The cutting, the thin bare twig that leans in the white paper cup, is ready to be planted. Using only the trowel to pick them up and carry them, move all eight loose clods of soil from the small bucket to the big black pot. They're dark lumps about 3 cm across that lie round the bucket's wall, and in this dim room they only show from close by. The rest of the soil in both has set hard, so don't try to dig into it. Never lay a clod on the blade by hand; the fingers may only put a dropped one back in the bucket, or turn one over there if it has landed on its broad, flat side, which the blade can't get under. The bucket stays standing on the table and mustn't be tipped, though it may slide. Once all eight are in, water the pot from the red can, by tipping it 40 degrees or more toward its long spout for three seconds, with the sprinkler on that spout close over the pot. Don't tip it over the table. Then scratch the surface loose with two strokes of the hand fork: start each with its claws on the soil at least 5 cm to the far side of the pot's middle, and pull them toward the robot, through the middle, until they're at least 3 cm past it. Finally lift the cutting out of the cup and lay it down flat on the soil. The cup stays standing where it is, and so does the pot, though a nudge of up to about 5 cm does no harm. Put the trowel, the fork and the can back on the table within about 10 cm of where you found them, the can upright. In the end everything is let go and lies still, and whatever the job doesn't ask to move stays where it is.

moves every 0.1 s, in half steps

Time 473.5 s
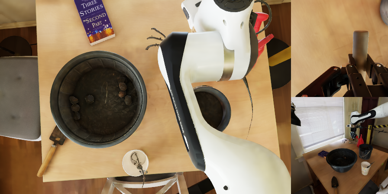C584 R531693303500600499473499404021e535609184

R522660540500488498490
R512666530502492498490
R505650523505496497490
R501632518505496497490
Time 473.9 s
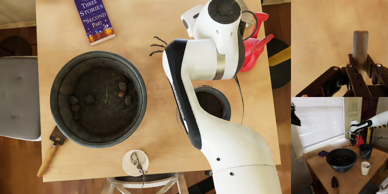C584 R533718305498600498476497403021e536624190

R502602516505498497490
R502580514505498497490
R502558514505498495490
R502544514505498495490
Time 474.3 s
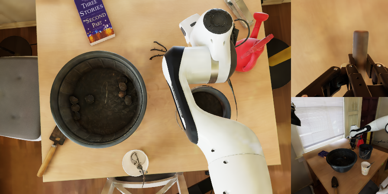C584 R533731306498600498476498403021e536632191

R502534512505498495490
R502528512503498494490
R502518510e485520504
R502510510
